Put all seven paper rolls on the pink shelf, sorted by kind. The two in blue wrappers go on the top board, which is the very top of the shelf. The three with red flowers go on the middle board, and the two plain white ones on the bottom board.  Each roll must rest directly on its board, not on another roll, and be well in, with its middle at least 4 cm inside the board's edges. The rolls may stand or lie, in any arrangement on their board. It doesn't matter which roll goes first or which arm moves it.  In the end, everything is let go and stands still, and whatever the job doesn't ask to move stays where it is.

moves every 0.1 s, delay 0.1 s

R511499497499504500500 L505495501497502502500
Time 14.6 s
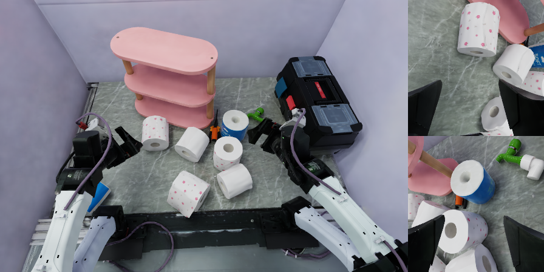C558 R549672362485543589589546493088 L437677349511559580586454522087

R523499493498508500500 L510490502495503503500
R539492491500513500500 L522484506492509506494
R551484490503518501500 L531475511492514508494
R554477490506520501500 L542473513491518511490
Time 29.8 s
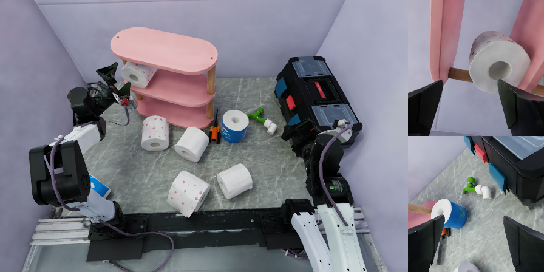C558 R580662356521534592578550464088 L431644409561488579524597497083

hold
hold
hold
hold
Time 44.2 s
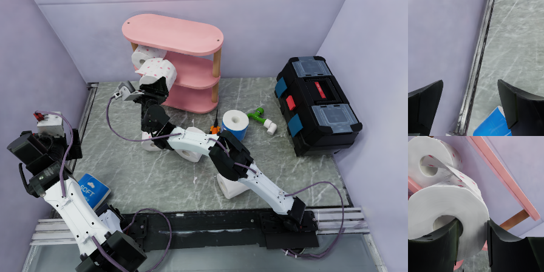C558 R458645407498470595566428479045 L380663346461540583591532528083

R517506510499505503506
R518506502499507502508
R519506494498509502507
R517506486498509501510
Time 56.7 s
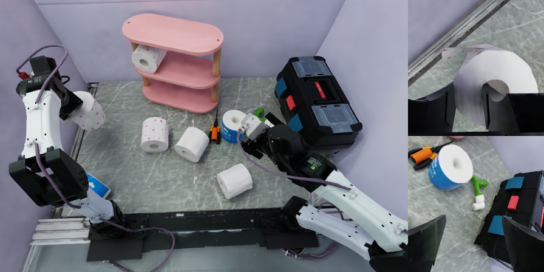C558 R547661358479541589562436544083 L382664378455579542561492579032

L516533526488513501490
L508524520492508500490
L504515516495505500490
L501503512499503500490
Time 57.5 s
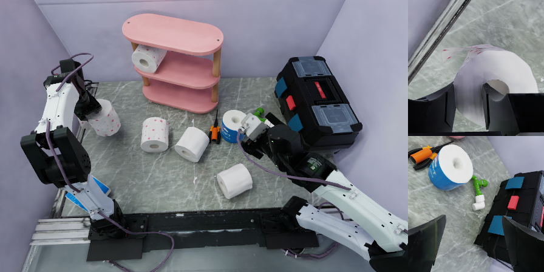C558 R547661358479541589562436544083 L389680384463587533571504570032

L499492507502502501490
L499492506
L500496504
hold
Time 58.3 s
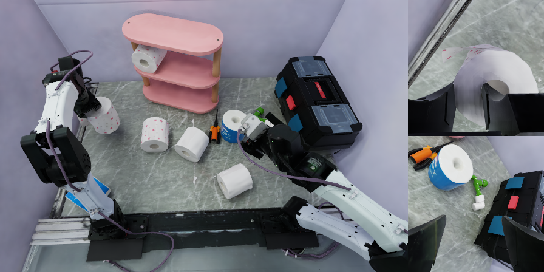C558 R547661358479541589562436544083 L388678386463586535572503569032

hold
R491487508504498498500
R482474515509497495500
R464466523512494491492
R449459529515492489492
R437459534516490488487
R432460536517490487492
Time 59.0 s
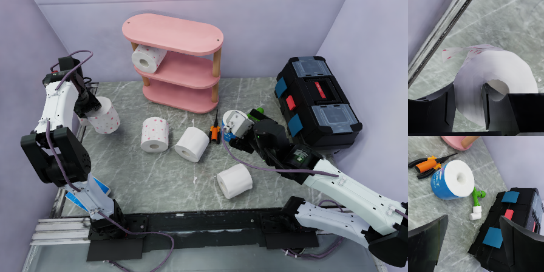C558 R534659363475541588551428548075 L388678386463586535572503569032

R430463538518491488487
R429462540520492489492
R430466543520494490488
R431468545521495490493
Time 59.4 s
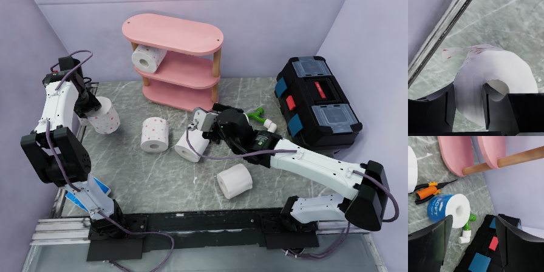C558 R511656372470537588532417546061 L388678386463586535572503569032

R433470548521496491495
R435471550522496492500
R437473552522496494500
R439476553523496494500
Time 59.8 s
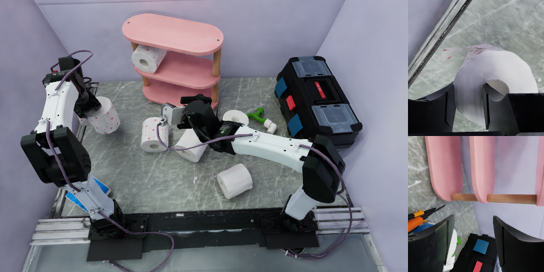C558 R488655386467529590518408536056 L388678386463586535572503569032

R444482552523496495500
R448487551523496495500
R456493549521497496500
R463495548520498496500
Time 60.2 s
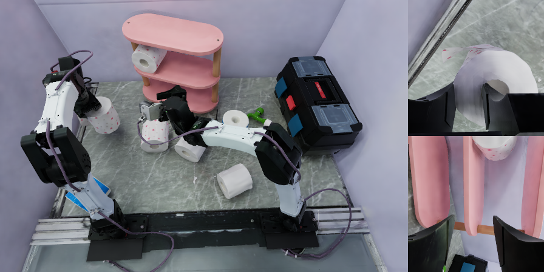C558 R468659400463517591508403521056 L388678386463586535572503569032

R472495542518498498500
R478494536516498499500
R482491528515498500500
R483487524515497501500
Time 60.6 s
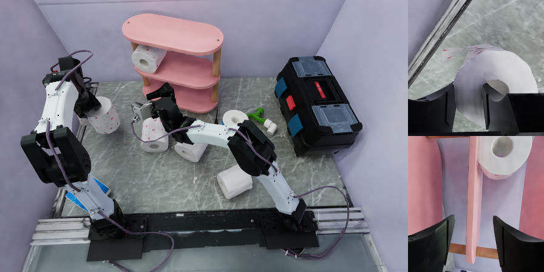C558 R458666411462509592501401510056 L388678386463586535572503569032

R485487520514497502500
R486488519513498502500
R492498517509499501500
R496506516506501501500
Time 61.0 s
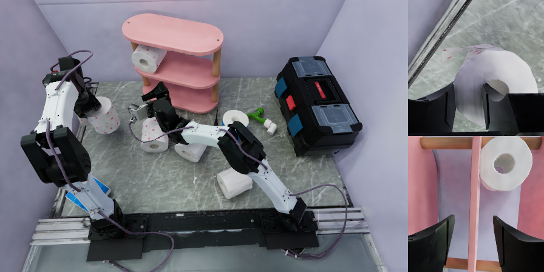C558 R452669415459502591500400502056 L388678386463586535572503569032

R501502512505501501500
R503494510505501502500
R504485509505501503500
R505479508505501504500
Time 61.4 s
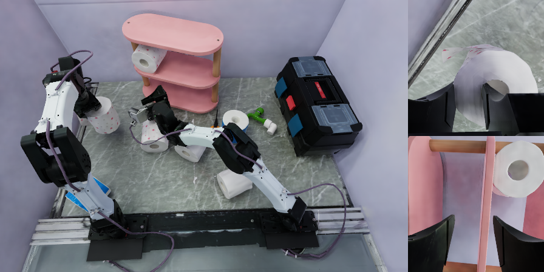C558 R450675417459503591497400502056 L388678386463586535572503569032

R504480508505501504500
R505480508505501504500
R504482507505501503500
R503488505503501502500
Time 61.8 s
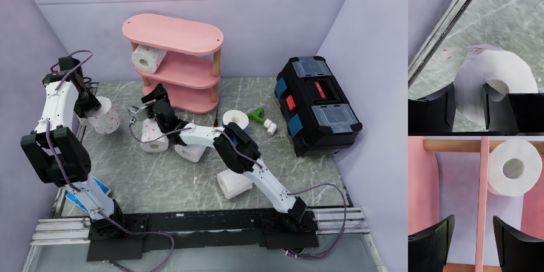C558 R451672418459500591499400500056 L388678386463586535572503569032

R501495501
R499499499
R498502498
R498503498
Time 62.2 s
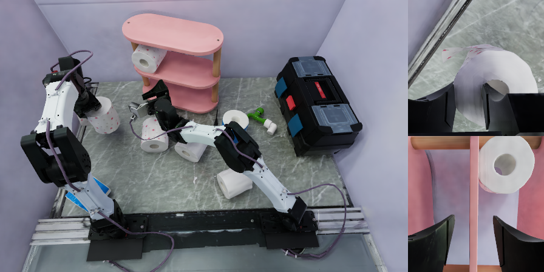C558 R452669419460497592501400497056 L388678386463586535572503569032

R498502498
R498502498
R498502498
R499502498
R499502498
R499503499
R499502499
R499502499
R499501508499498499500
R500499517499497498500
R503499524499497499500
R508502531
R515508534
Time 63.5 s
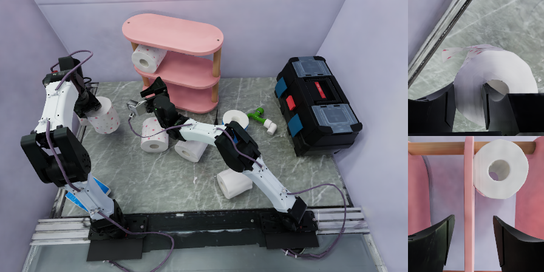C558 R450666421457496590502400496056 L388678386463586535572503569032

R516512534498500497500
R515514529498501497500
R514513524499502498500
R509510516
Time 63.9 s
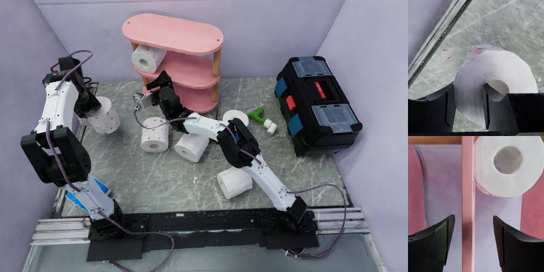C558 R454668431458497591501400497056 L388678386463586535572503569032

R506508510
R504505506500500499460
R504503505500500500460
R504503506500500500460
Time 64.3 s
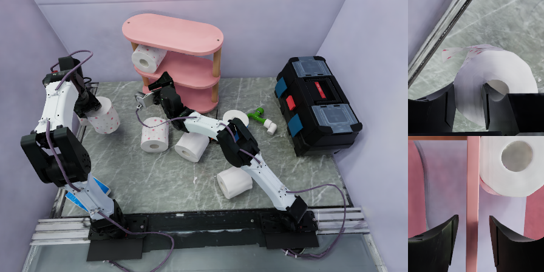C558 R455669432459498591500400498031 L388678386463586535572503569032

R505503506500501500482
R504502505500501500484
R504502505500501500484
R504502505500500500484
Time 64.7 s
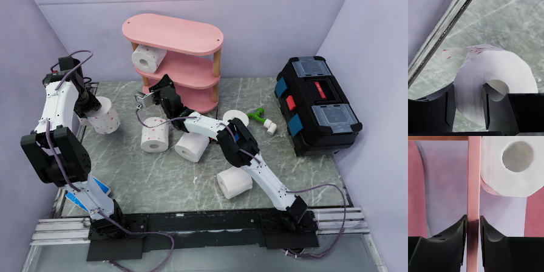C558 R455670433459498591500400498016 L388678386463586535572503569032

R504502504
R504502504
R504503499500501500490
R504504494500503500490
R502504490
R500505485
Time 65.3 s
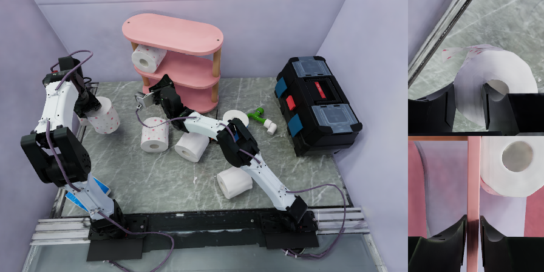C558 R455669433459497591501400497016 L388678386463586535572503569032

R497504480
R495505476499503499490
R493504472498503499490
R493504470497504499490
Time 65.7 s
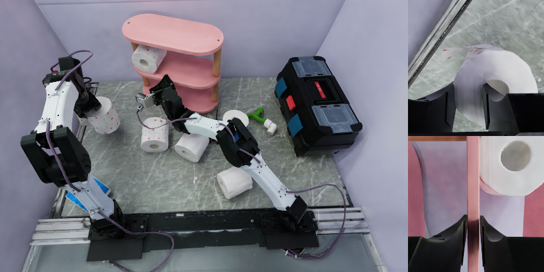C558 R455669432458494591502400494016 L388678386463586535572503569032

R491505467497504499490
R489505464496504499490
R488505461496504499490
R487505458496503499490
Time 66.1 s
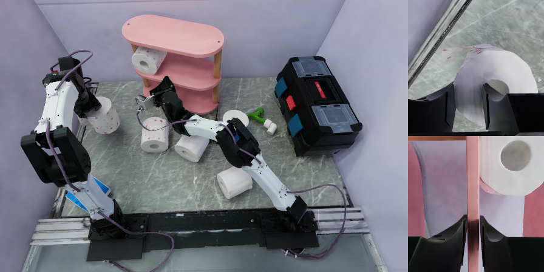C558 R456669430459493591501400493016 L388678386463586535572503569032

R485505457496503499490
R484504455496502499490
R482504455496501499490
R481504454495500500490
